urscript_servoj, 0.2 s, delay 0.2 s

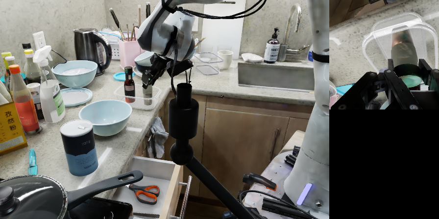R joints 1 22 -3 -123 46 173 -50, 666 -76 102, 49 3 -87, -7 100 -1, 41. Camera -28 641 523, 57 -67 -48, -76 -65 0
servoj([0.0147, 0.3848, -0.0604, -2.1496, 0.8109, 3.0257, -0.8774])
rq_move(136)

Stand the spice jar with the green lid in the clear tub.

servoj([-0.0133, 0.4172, -0.0324, -2.1083, 0.8248, 3.0258, -0.8909])
rq_move(234)
